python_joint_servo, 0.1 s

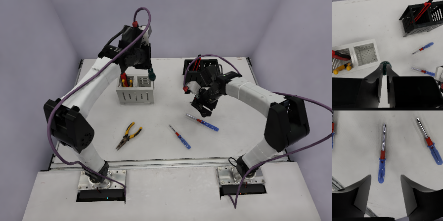R joints 23 91 67 -48 -9 -34, 287 -171 118, 18 27 -95, 89 -46 4, 59. L joints -27 96 99 -39 -1 -11, 417 92 298, 72 -32 -61, -27 -95 18, 6. Camera -172 47 858, 53 -3 -85, -3 -100 2
right.servo_j([0.394, 1.593, 1.165, -0.840, -0.160, -0.585])
right.gripper.move(0.059)
left.servo_j([-0.478, 1.675, 1.725, -0.675, -0.026, -0.194])
left.gripper.move(0.006)

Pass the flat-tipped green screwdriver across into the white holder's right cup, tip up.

right.servo_j([0.417, 1.744, 1.222, -1.018, -0.004, -0.581])
right.gripper.move(0.057)
left.servo_j([-0.480, 1.807, 1.909, -0.796, -0.310, -0.307])
left.gripper.move(0.000)
